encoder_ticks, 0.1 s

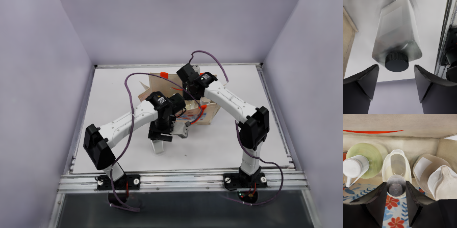R joints 39 110 107 -57 20 33, 374 -47 187, 55 2 -83, 3 -100 0, 30. L joints -52 94 90 -87 -1 48, 184 121 185, -1 1 -100, -99 17 1, 58. Camera -167 50 963, 50 0 -87, -1 -100 0
2493,3304,3265,1394,2278,2421,30,1457,3113,3069,1054,2042,2590,58

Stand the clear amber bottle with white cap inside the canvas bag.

2497,3298,3272,1389,2269,2422,49,1456,3113,3069,1054,2041,2590,14
